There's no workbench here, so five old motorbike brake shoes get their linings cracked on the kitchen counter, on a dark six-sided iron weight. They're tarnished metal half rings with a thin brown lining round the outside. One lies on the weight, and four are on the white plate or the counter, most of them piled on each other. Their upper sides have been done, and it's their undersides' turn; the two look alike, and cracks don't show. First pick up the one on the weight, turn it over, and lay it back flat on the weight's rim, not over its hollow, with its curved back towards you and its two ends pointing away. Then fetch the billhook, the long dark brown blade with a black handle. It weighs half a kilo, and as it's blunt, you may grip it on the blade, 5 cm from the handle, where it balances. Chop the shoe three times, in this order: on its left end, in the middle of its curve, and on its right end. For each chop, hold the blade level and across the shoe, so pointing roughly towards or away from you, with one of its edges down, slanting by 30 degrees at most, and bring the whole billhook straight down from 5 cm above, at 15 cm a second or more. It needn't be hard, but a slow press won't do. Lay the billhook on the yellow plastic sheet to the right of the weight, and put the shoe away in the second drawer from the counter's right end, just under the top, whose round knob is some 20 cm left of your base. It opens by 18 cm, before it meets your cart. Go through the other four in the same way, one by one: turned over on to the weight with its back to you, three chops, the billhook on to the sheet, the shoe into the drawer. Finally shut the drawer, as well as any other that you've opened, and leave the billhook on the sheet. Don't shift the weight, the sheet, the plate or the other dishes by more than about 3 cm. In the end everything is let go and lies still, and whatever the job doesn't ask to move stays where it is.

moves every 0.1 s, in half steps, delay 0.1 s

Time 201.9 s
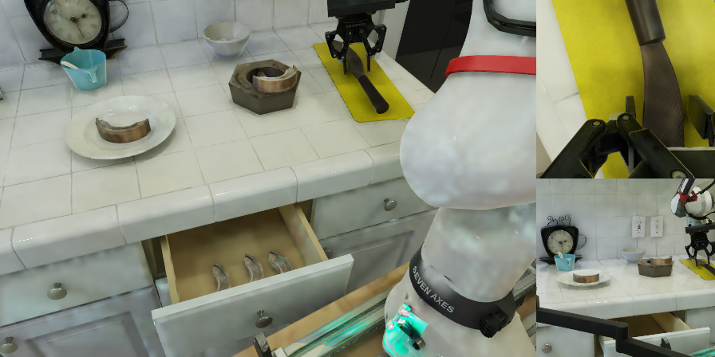C543 R557623477518596480402519507056e555502384

R481436491509502506495
R445432488534504514495
R408438482557506524500
R376452454569510533500
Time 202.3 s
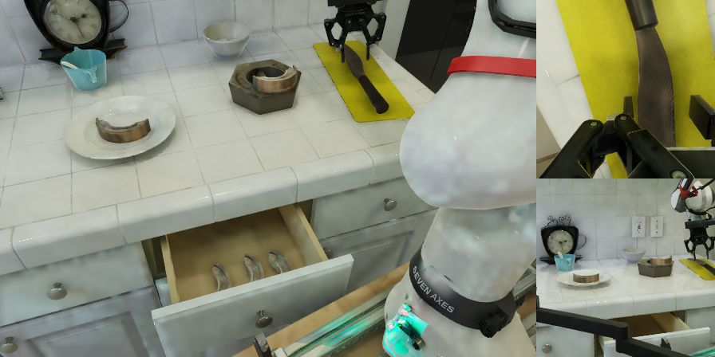C543 R554617482515599491402515509055e556498380

R359460424571510537500
R368450383549518531500
R383438355530526526500
R401430336503544515500
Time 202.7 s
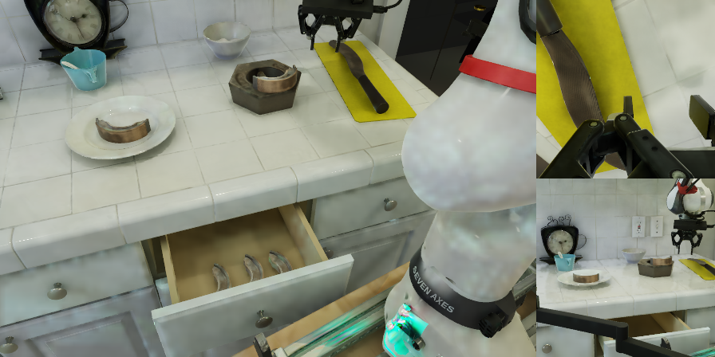C543 R533610479500597524401496514055e556488364

R412426330487558506500
R420442332476572498500
R425458338472580495500
R451504378479564494500
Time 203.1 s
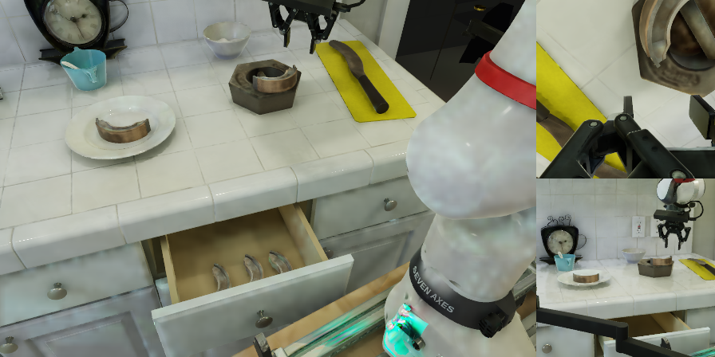C543 R517600457501598519409493540055e557482348

R474544416485546493500
R500552453491528494500
R511544472493518495500
R509528483496510497500
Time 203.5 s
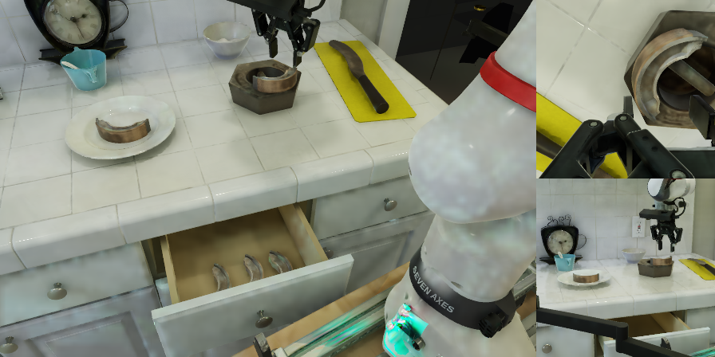C543 R511601446506599512419498559055e556481345

R506516489498508498500
R506512491498506498500
R506512491498506498500
R506512491
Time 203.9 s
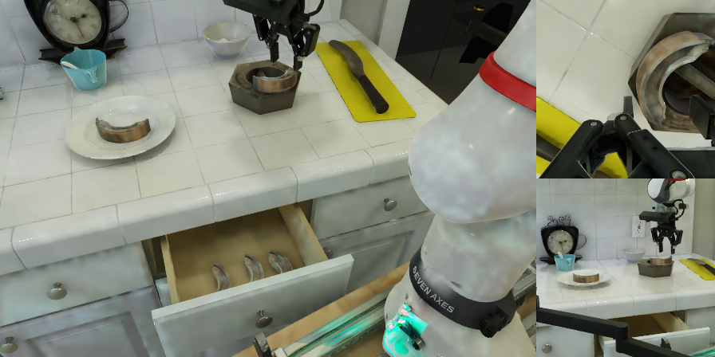C543 R512603445507599511420499561055e556481345

R503508492
R503504494
hold
hold
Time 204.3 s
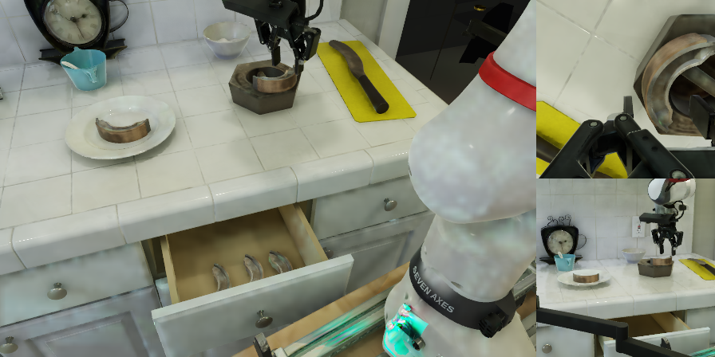C543 R512604444508599510422500562055e556481346

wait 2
R498530500494498499500
R498560500488496498500
R498558502488496498500
R495544505492496499500
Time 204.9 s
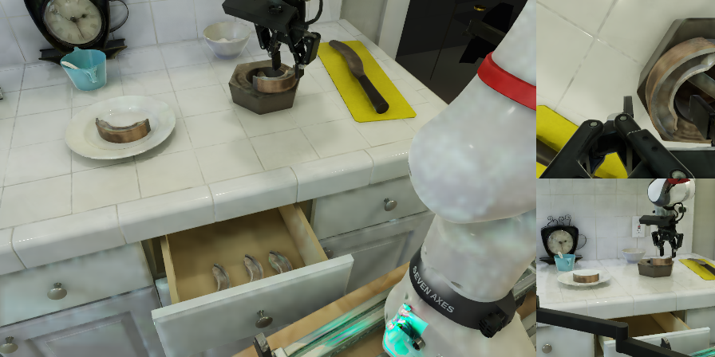C543 R513606443509599508422502562055e555481347

R492520513
R491504519
R491496519501496504460
R491496517501496504460
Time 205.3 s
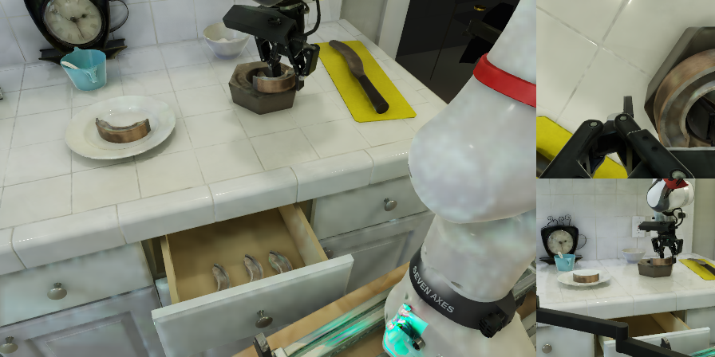C543 R513612442510599505422505562054e554483351

R494498513502496502460
R496502509500498502460
R497504504498498502467
R500506500498500502472
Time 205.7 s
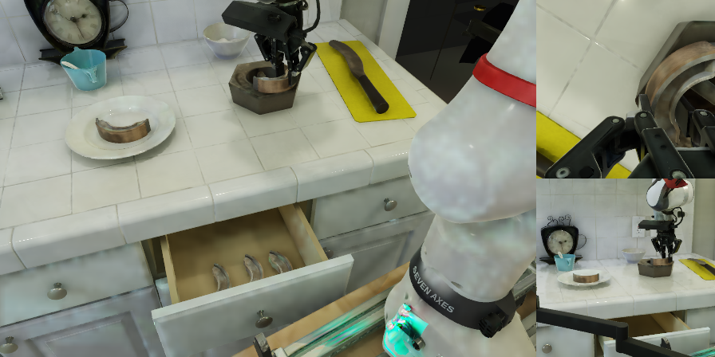C543 R512611444509599506421504561028e553483351

R500504498498500502472
R500506498498500502472
R500506498
R500506498
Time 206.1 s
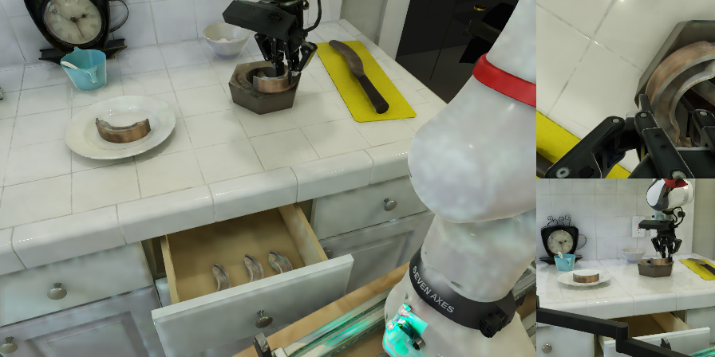C543 R512611444509599506420504560028e553483351

R500506498
R500506498
R499474496
R497442491
R478434449500492498490
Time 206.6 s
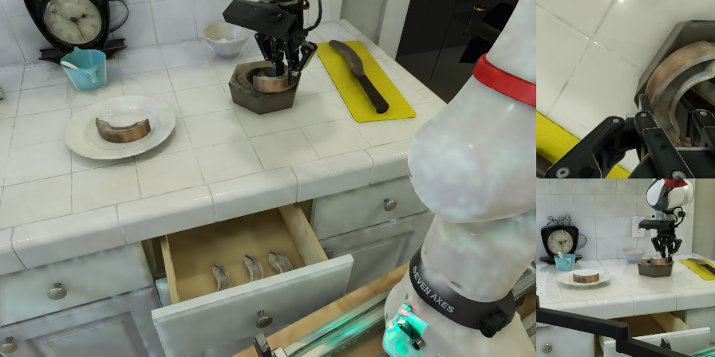C543 R512611444508600505420503560028e554483351

R462430406501482496490
R448442359501474494490
R445456330501470494490
R453470317501468494490
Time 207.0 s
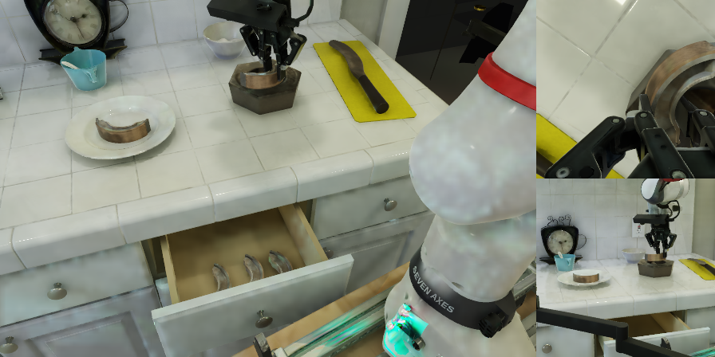C543 R504605436509599506415505552028e555481344

R461478316501470494490
R469484320503468492490
R472488322503468492490
R478496327503466494490
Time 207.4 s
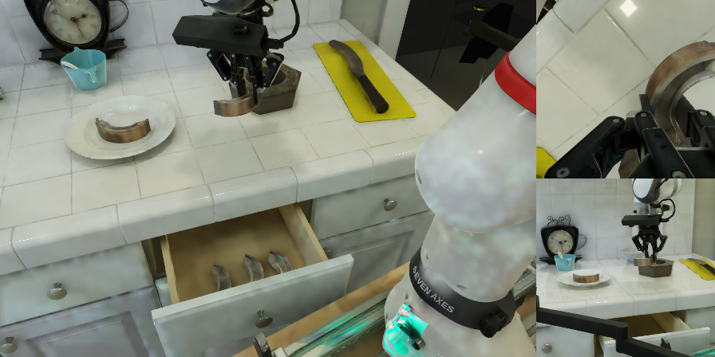C543 R493604411510599507407507535028e558479332

R481500330503466494490
R486510337505462495490
R487518341505460495490
R491530346505456497490
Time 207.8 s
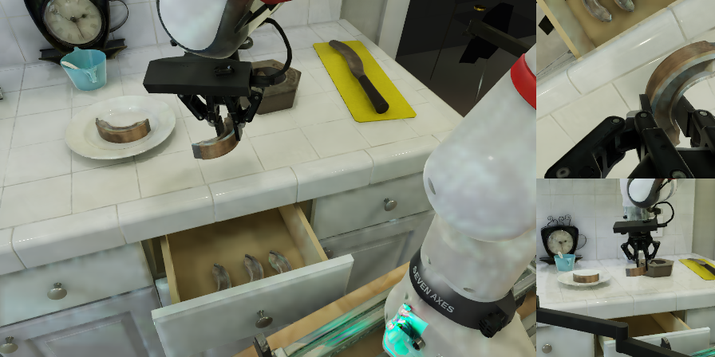C543 R486607387512599508402511516028e561479323

R491542354504452499490
R498560364504446499490
R503576370504442499490
R507558412504458501490
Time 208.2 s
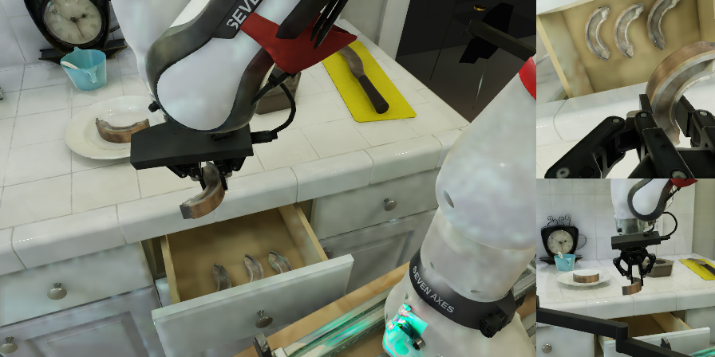C543 R482615364512599511401513490028e562479319

R512536453504476501490
R512512490504488501490
R509498506504494501490
R506496509504496501490
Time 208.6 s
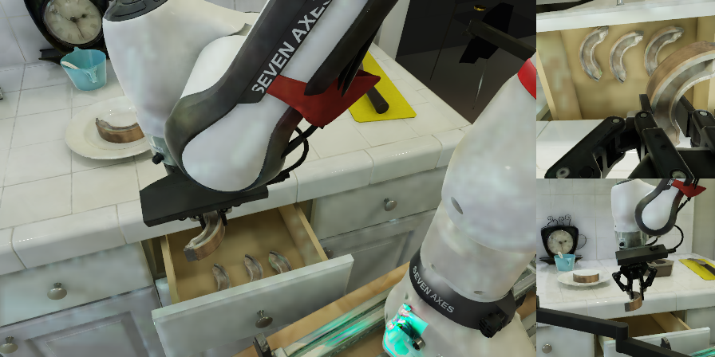C543 R482621354510599512404513477028e561479320

R506496509
R509496508
R507496505
R508496503
